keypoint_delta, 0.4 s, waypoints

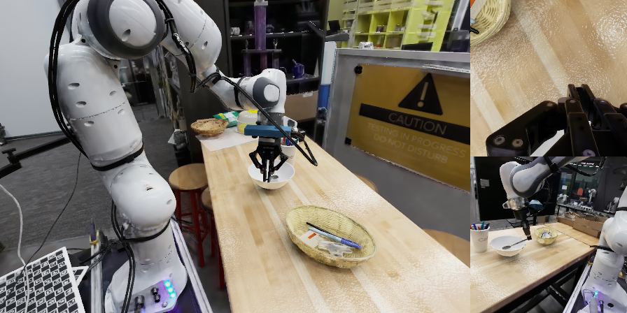R 83 440 677, -10 94 -32, -94 2 34, 11. Camera 543, -3 46 89, 100 6 0

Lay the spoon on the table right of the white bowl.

R481458450517514596537513589
